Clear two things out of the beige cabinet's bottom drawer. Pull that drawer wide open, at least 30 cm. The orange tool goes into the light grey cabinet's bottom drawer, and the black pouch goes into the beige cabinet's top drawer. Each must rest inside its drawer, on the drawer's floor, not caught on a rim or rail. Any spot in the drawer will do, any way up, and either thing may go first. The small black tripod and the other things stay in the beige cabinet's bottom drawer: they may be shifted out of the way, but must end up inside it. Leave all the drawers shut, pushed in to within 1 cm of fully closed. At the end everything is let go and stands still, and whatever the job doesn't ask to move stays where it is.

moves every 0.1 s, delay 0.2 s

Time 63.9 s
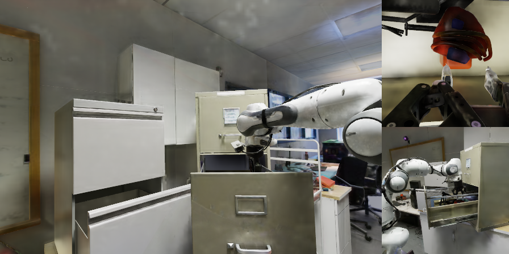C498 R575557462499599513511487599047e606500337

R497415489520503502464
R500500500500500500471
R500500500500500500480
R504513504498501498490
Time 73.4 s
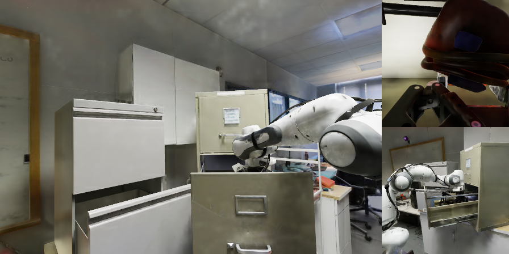C498 R582584461511599501513498599062e596503343

R501487500
R501487500
R501487500
R501488502
R501490504
R501493505
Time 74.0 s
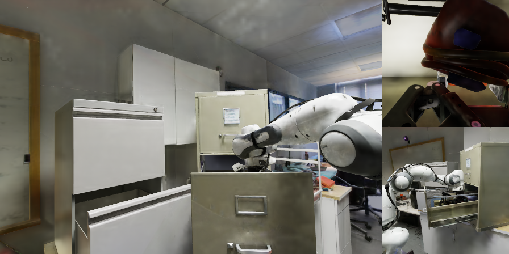C498 R582583460512599499513499599062e596503343

R501496504
R502499504
R502501503
R501502502500500500460
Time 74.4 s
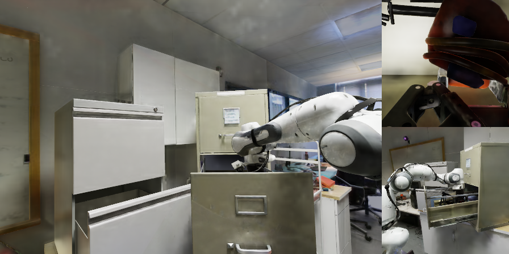C498 R581580461512599500513498599059e596503343

R501504501499499500460
R500504501499499500460
R500504501
R500504501
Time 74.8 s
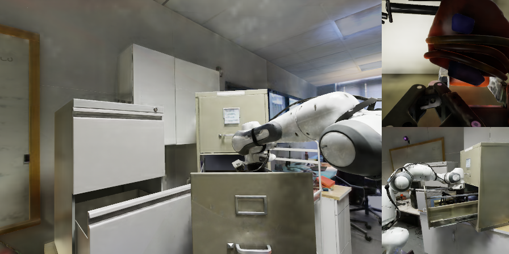C498 R582580461511599500513498599058e596503343

R500504500
R500504500
R500504500
R500504499
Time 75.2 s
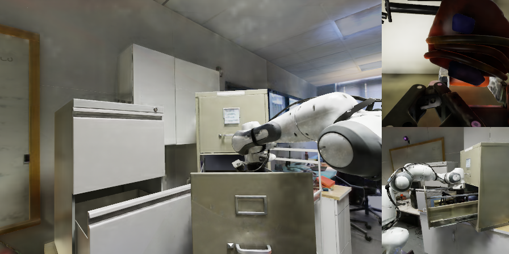C498 R582580461511599500513499599058e596503343

R500504499
R499502499
R499501499
R498499499
R498498499
R498498499
R498498499
R498498499
